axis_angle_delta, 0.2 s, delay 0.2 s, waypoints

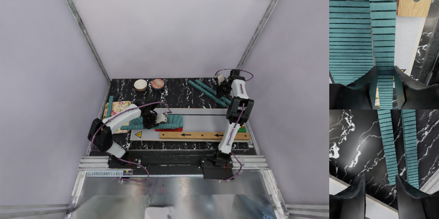R 489 -385 114, 44 26 -86, 60 -80 7, 47. L 202 136 122, 0 -27 -96, -100 -6 1, 26. Camera -219 7 979, 54 3 -84, 3 -100 -2

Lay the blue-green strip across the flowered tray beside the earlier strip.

right position: 8.8 5.0 -5.2; rotation: 0.16 -0.52 0.84 7.9; gripper: 4.8
left position: 4.1 10.6 0.8; rotation: -0.01 -0.08 1.00 26.3; gripper: 1.2
